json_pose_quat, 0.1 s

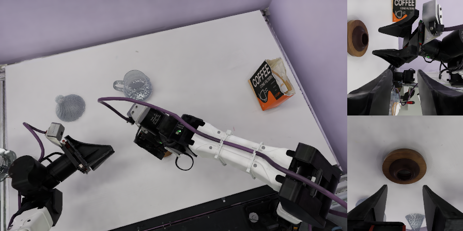R 303 0 73, 32 33 -89, -71 71 0, 64. L 294 149 162, 47 -87 -16, 3 -16 99, 34. Camera 138 -3 781, 31 -8 -95, -25 -97 0
{"right": {"position": [0.303, 0.000, 0.073], "rotation": [0.218, -0.372, 0.897, 0.092], "gripper": 0.064}, "left": {"position": [0.294, 0.149, 0.162], "rotation": [0.626, 0.741, 0.171, 0.175], "gripper": 0.034}}

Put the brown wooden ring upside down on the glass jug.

{"right": {"position": [0.304, -0.002, 0.065], "rotation": [0.216, -0.372, 0.898, 0.090]}}
